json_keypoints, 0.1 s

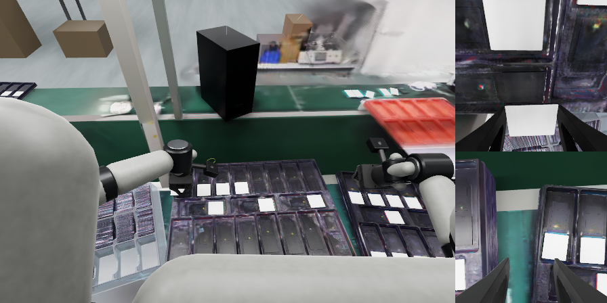R 491 -373 90, 52 1 -85, 1 -100 -1, 41. L 477 196 48, -1 10 -99, -99 -10 0, 47. Base. Camera 62 56 656, 69 -1 -73, 1 -100 2
{"right": {"points": [428.5, -374.7, 192.9, 490.7, -342.6, 90.8, 491.4, -403.6, 90.2]}, "left": {"points": [477.7, 183.5, 167.4, 443.6, 192.1, 47.9, 509.8, 199.0, 48.1]}, "base": [0.0, 0.0, 0.000]}

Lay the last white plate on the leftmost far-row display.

{"right": {"points": [428.5, -374.5, 192.8, 490.7, -342.1, 90.6, 491.3, -404.0, 90.2]}, "left": {"points": [483.3, 174.7, 164.0, 451.2, 183.4, 44.4, 514.1, 189.3, 44.7]}}
